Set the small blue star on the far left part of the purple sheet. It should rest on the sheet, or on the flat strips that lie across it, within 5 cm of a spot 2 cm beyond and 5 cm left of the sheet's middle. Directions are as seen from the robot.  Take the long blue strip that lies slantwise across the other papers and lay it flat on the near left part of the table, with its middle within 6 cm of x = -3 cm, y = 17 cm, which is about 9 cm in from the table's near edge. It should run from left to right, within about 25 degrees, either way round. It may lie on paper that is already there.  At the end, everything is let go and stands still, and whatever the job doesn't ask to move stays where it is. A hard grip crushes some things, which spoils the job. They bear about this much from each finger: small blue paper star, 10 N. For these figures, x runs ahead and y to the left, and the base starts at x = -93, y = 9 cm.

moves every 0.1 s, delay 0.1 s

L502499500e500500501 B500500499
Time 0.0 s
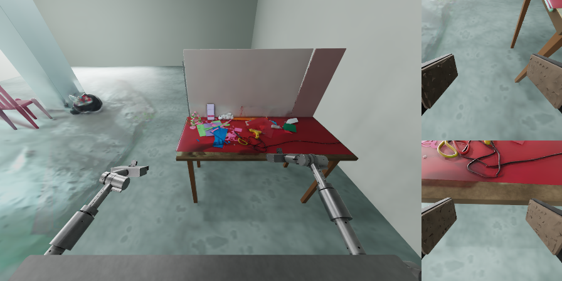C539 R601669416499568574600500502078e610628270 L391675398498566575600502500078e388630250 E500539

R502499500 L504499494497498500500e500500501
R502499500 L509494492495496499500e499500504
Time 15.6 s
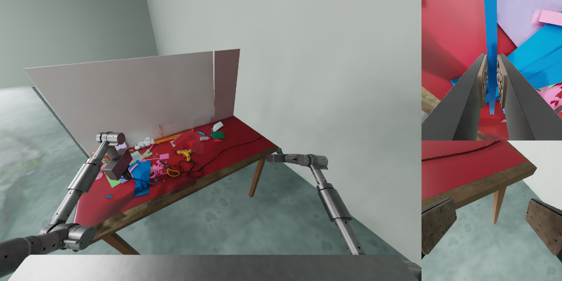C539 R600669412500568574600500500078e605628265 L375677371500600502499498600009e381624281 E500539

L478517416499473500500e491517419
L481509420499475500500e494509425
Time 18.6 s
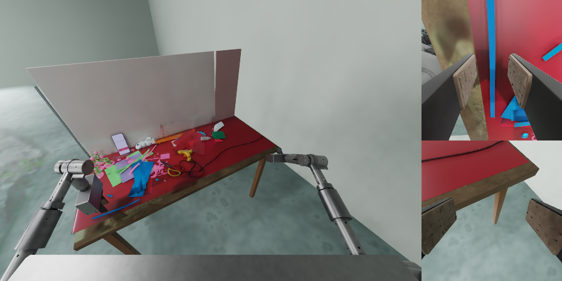C539 R600669412500568574600500500078e605628265 L367676336500600501460499591034e377629250 E500539

hold
L505502507500503500500e501500505
L521508525500511499500e504500520
L541514545500519497500e507500538
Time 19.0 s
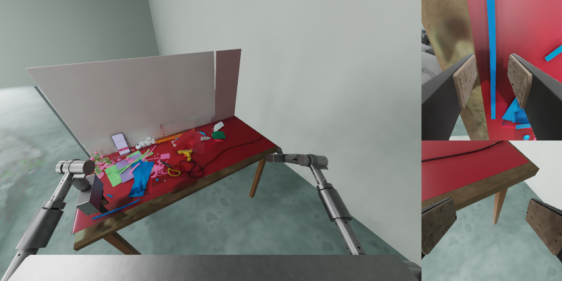C539 R599669412500568574600500500078e605628265 L370678339501600500466500594034e378629254 E500539

L558515562501527497500e512497554
L567512570501531498500e516492564
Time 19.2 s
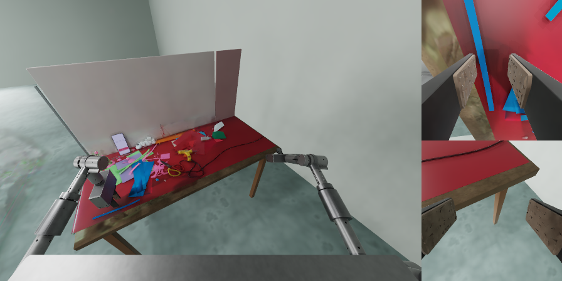C539 R600669412500568574600500500078e605628265 L382682351503600500485501599034e381628264 E500539

L568506570501532500500e519486567
L563500565502531501500e520482564
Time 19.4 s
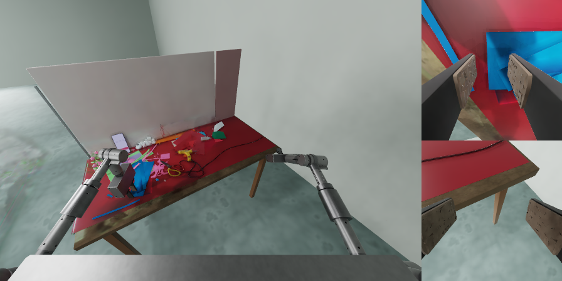C539 R600669412500568574600500500078e605628265 L397684365503600499509501600034e384626277 E500539

L554496556502527502500e519480555
L540495542502520502500e516481543
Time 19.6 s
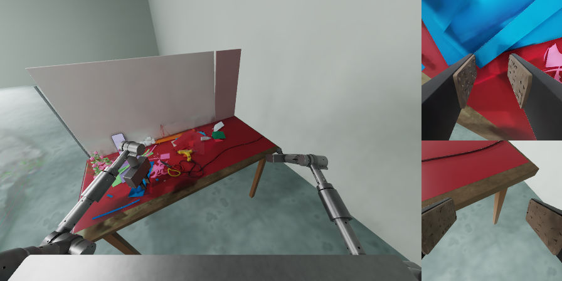C539 R600669411500568574600500500078e605628265 L411684379502600500533499594034e389621291 E500539

L523495526501512502500e510487526
L508497511500505501500e504494511
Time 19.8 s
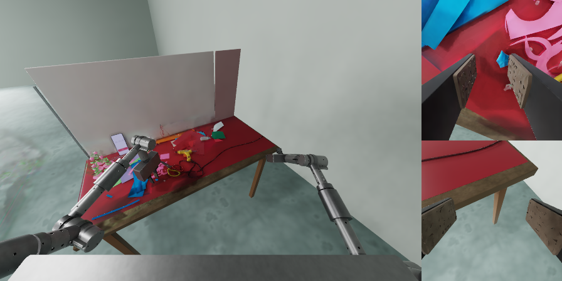C539 R600669411501568574600500499078e605628265 L415682384501600501539499592034e391619295 E500539

L502498503
hold
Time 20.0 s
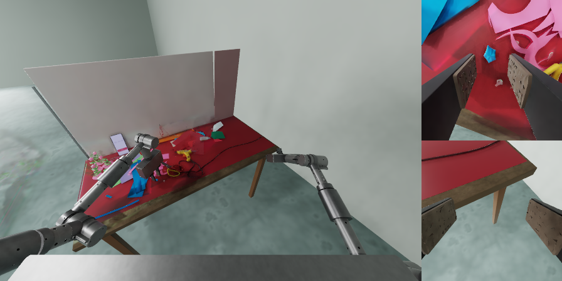C539 R600669412500568574600500500078e605628265 L415682384500600501540499592034e391618296 E500539

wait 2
L498504499500500500495
L497507500500500500495
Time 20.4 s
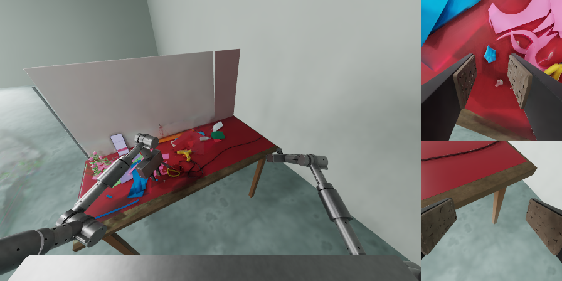C539 R600669412500568574600500500078e605628265 L415683384500600501540499592031e391618296 E500539

L497509500
L497509500
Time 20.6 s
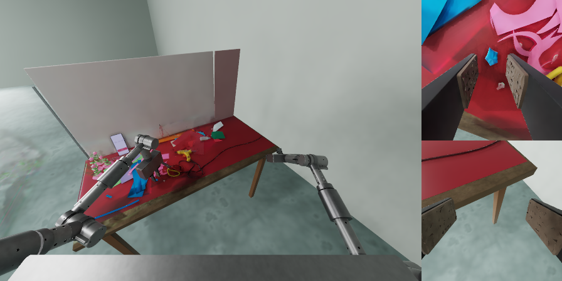C539 R600669412500568574600500500078e605628265 L415685384500600501540499592030e391619296 E500539

L499508499
L500508500
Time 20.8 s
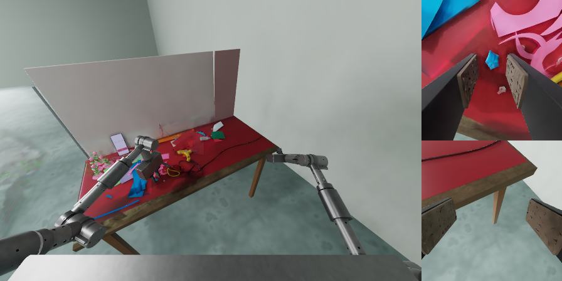C539 R600669412500568574600500500078e605628265 L414686384500600501540499592030e391619296 E500539

L500507500
L500506500
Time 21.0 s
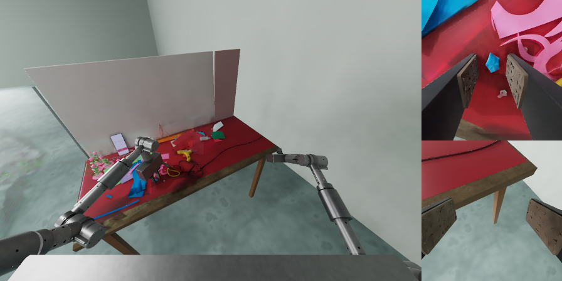C539 R600669412500568574600500500078e605628265 L414688384500600501540499592030e391619296 E500539

L500503500500500500495
L500501500500500500495
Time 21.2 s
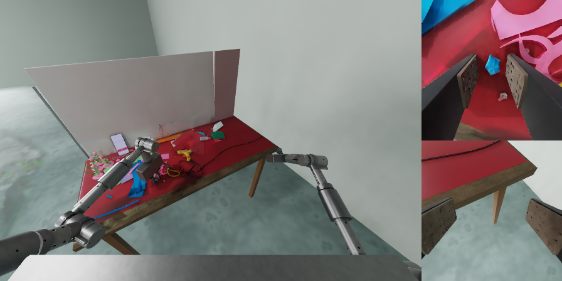C539 R600669412500568574600500500078e605628265 L414689384500600501540499592027e391619296 E500539

L500500500500500500495
L500500500500500500495
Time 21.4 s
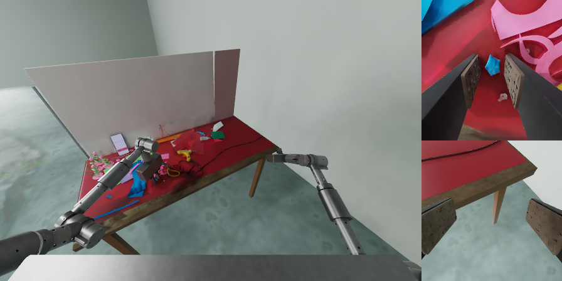C539 R600669412500568574600500500078e605628265 L414689384500600501540499592024e391619296 E500539

L500500500500500500495
L500500500500500500495
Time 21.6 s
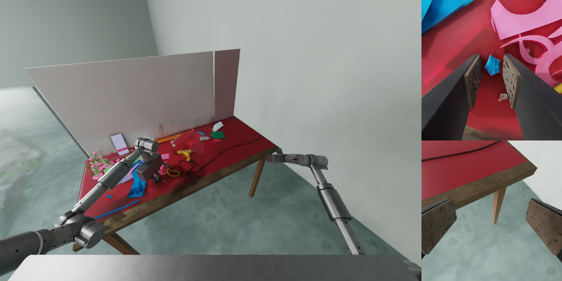C539 R600669412500568574600500500078e605628265 L414689384500600501540499592021e391619296 E500539

L500500500500500500495
L500500500500500500495
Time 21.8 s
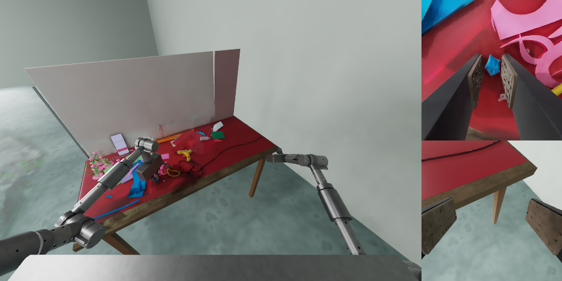C539 R600669412500568574600500500078e605628265 L414689384500600501540499592017e391619296 E500539

hold
hold
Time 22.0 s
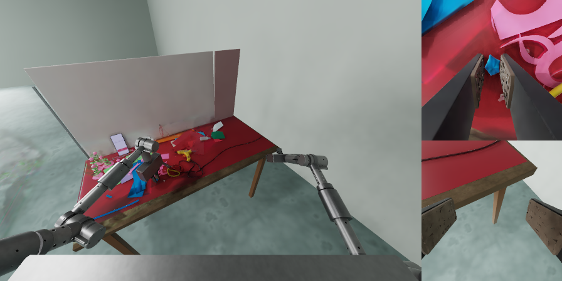C539 R600669412500568574600500500078e605628265 L414689384500600501540499592016e391619296 E500539

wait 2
L500487500
L500475500
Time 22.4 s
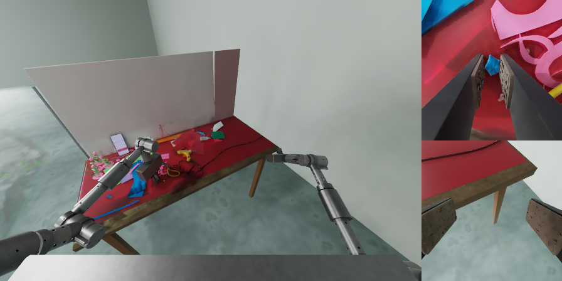C539 R600669412500568574600500500078e605628265 L414687383500600500540500592015e391619295 E500539

L497459503
L494448505
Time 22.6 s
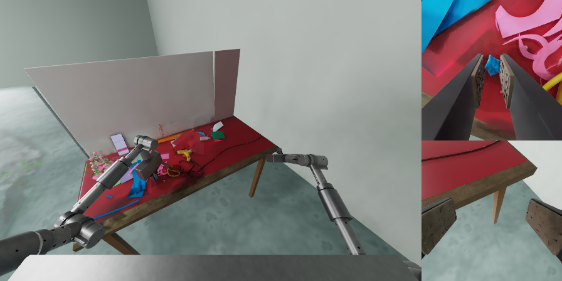C539 R600669412500568574600500500078e605628265 L413680383500600500540500592015e390618297 E500539

L496467504
L499491502
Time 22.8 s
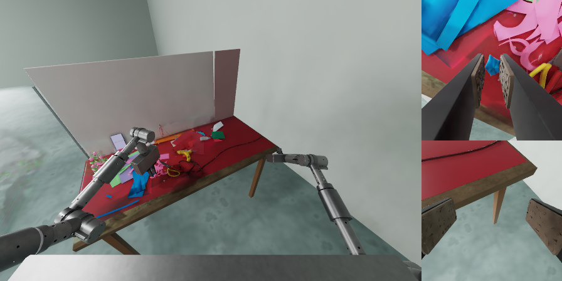C539 R600669412500568574600500500078e605628265 L412670385500600502540499592015e390617299 E500539

hold
hold
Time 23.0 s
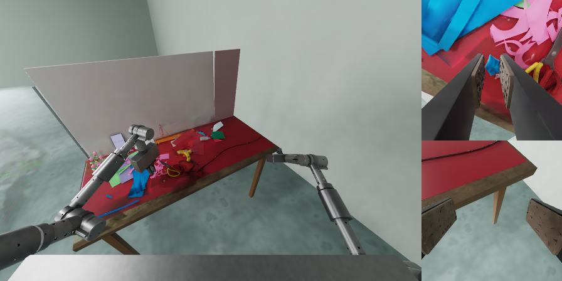C539 R600669412500568574600500500078e605628265 L412670385500600501540499592015e389617299 E500539

hold
L497502502501501500500e498500500
L487506509501504500500e493497503
L472510518502508501500e486493507
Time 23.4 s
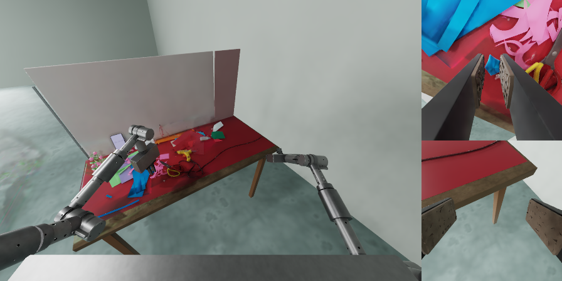C539 R600669412500568574600500500078e605628265 L411672386501600501543499590015e388616299 E500539

L458512526503511502500e480490510
L447514530503513502500e476487512
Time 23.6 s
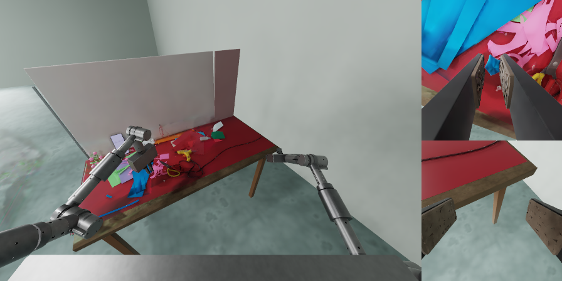C539 R600669412500568574600500500078e605628265 L402675391499600503551498586015e384614301 E500539

L437513533504514502500e473484513
L430511533505514502500e471482513
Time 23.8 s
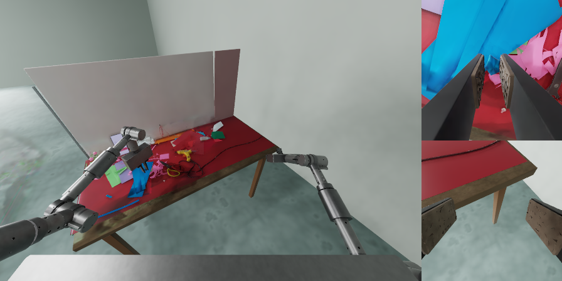C539 R600669412500568574600500500078e605628265 L389679398498600506561496579015e379611304 E500539

L427508530505514503500e471481511
L427505525505513504500e473481510
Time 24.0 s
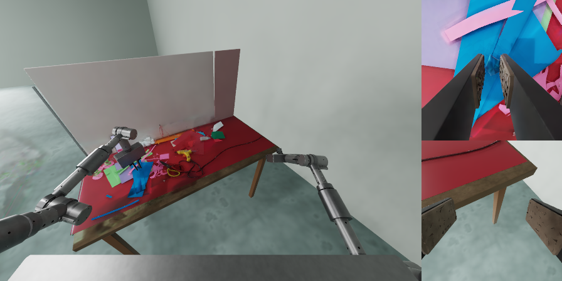C539 R600669412500568574600500500078e605628265 L374681405497599510569495572015e373608306 E500539

L432502521505511504500e475482508
L441500516504509503500e479484507
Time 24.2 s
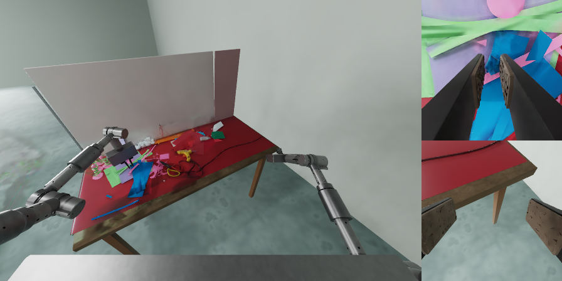C539 R600669412500568574600500500078e605628265 L359682409495599514576494565015e368604308 E500539

L454498511503507503500e484487505
L472498506502504502500e490492503
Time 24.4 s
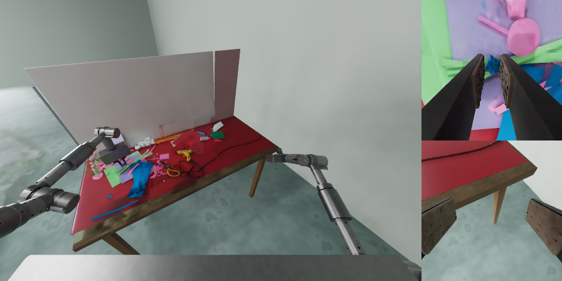C539 R600669412500568574600500500078e605628265 L349681412494598517579495561015e364601309 E500539

L489499502e496497501
hold
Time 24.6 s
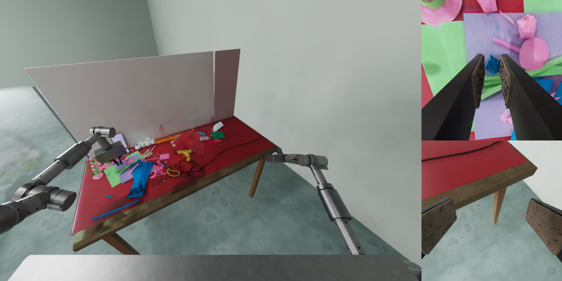C539 R599669412500568574600500500078e605628265 L346681413493598518580495560015e363600309 E500539

hold
hold
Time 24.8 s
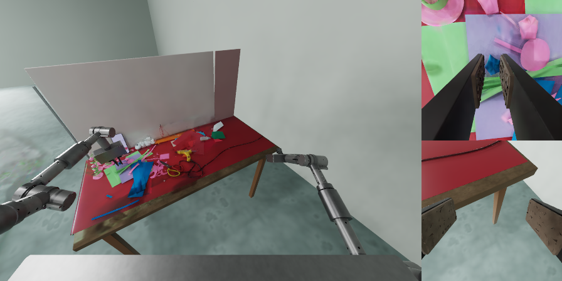C539 R600669412500568574600500500078e605628265 L346681413493598518580495560015e363600309 E500539

hold
L500506501
L500511503
L500512502
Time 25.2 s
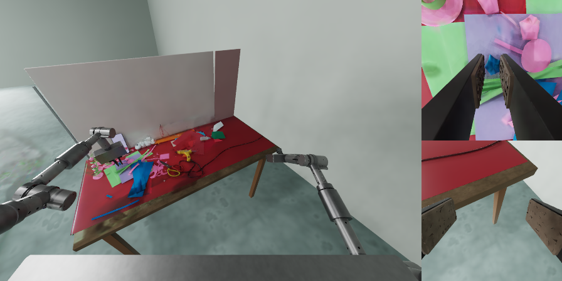C539 R600669412500568574600500500078e605628265 L346684413493598518580495560015e364600310 E500539

L500509502
L501506501
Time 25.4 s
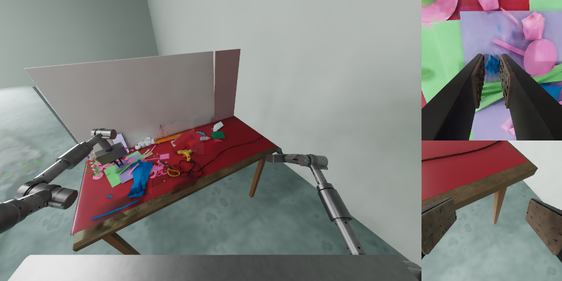C539 R600669412500568574600500500078e605628265 L346685413494598518580495560015e364599311 E500539

L501504500
L500502500500500500513
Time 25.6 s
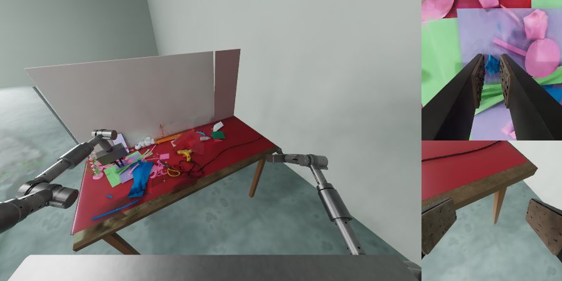C539 R600669412500568574600500500078e605628265 L346686414494598518580494560015e364599311 E500539

L500501500500500500513
hold
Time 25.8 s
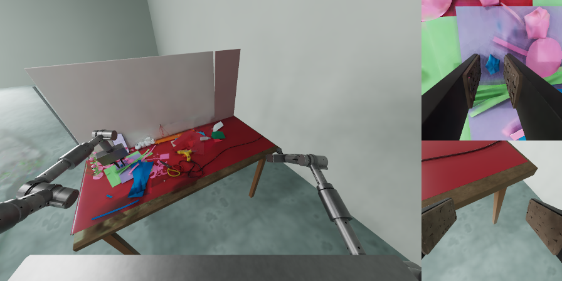C539 R600669412500568574600500500078e605628265 L346687414494598518580494560028e364599311 E500539

hold
hold
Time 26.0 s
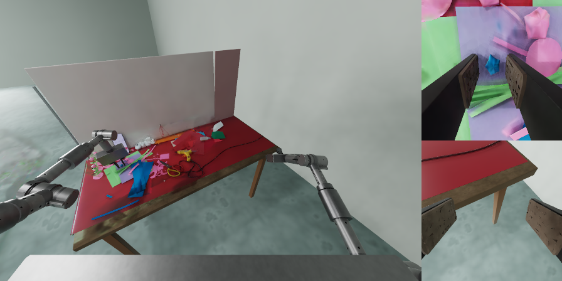C539 R600669412500568574600500500078e605628265 L346687414494598518580494560028e364600310 E500539

hold
L501488498
L502476496
L505463491500500500512
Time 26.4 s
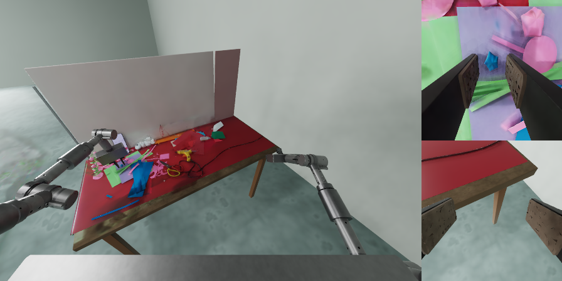C539 R600669412500568574600500500078e605628265 L348681413494598518580494559028e363600309 E500539

L506455485500499500512
L503474489
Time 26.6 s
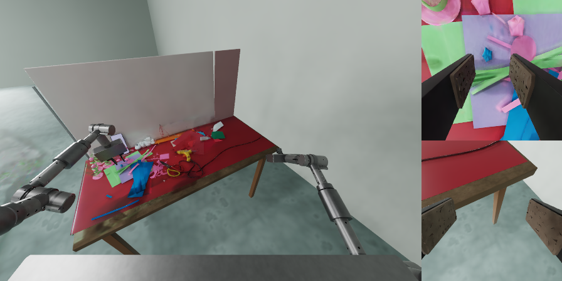C539 R600669412500568574600500500078e605628265 L350671411494598518580494559040e361601307 E500539

L500496496
hold
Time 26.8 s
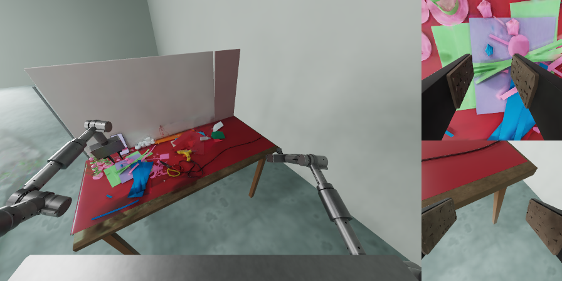C539 R600669412500568574600500500078e605628265 L349669410493598518580494560040e360602305 E500539

hold
hold
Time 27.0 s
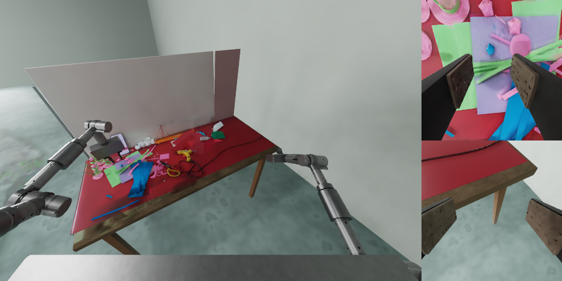C539 R600669412500568574600500500078e605628265 L349669410493598518580494560040e360602305 E500539

L503502495499501500500e500503497
L511510479497503500500e499511485
L521518458495505499500e499522470
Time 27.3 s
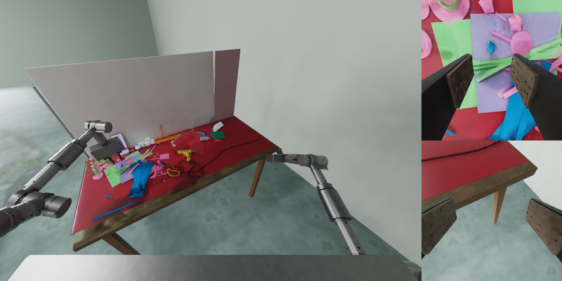C539 R600669412500568574600500500078e605628265 L351671407494598517581495558040e360605302 E500539

L529523440493506499500e499529457
L533525426492506498500e500530448
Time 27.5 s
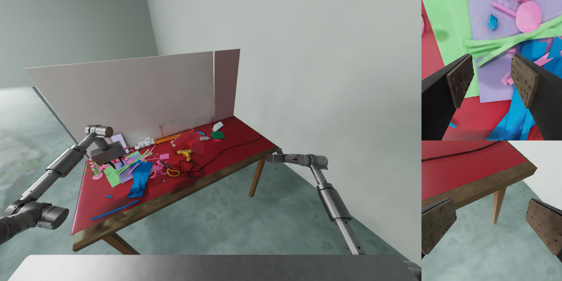C539 R600669412500568574600500500078e605628265 L357675394495599512584497555040e360610294 E500539

L533520423492506497500e501527445
L531515425493505497500e502522447
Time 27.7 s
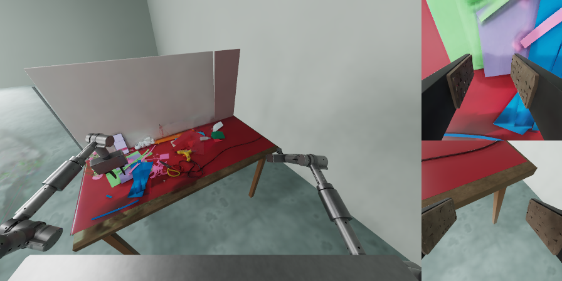C539 R600669412500568574600500500078e605628265 L364679378498600507586499551040e360616283 E500539

L525509439494504498500e503516457
L515505460496502499500e502509472
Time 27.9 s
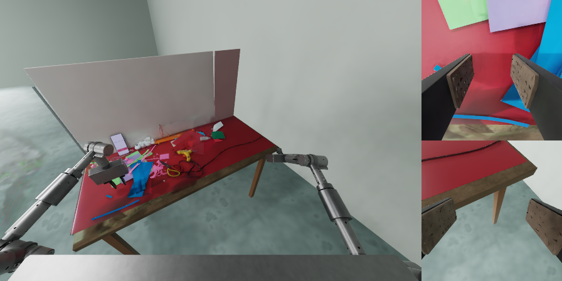C539 R599669412500568574600500500078e605628265 L370682364500600502588499548040e360619274 E500539

L506502485e500503489
L501501497
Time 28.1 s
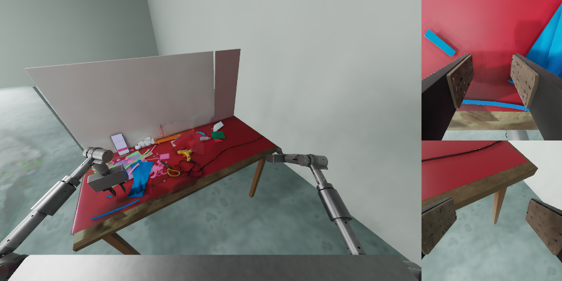C539 R599669412500568574600500500078e605628265 L371682359500600501588500548040e361621270 E500539

hold
hold
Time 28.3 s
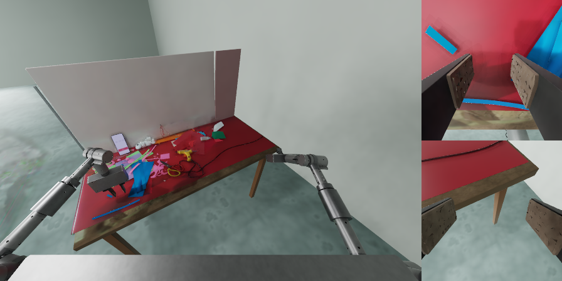C539 R600669412500568574600500500078e605628265 L371682360500600501588500548040e361621270 E500539

hold
L501505500
L502510500
L502511499
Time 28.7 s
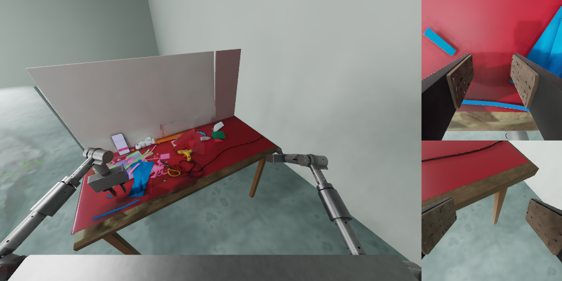C539 R600669412500568574600500500078e605628265 L372684360500600501588500548040e361621270 E500539

L503511499
L503509500
